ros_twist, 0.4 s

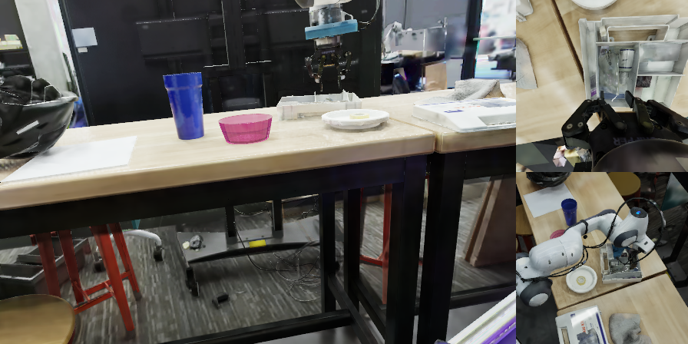R 721 -168 70, -4 -5 -100, 65 75 -6, 52. Camera -78 578 173, 82 -48 -32, -53 -85 -8

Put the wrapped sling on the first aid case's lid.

twist: {linear: {x: 0.000, y: 0.000, z: 0.000}, angular: {x: 0.00, y: 0.00, z: 0.00}}
gripper: {position: 0.052}
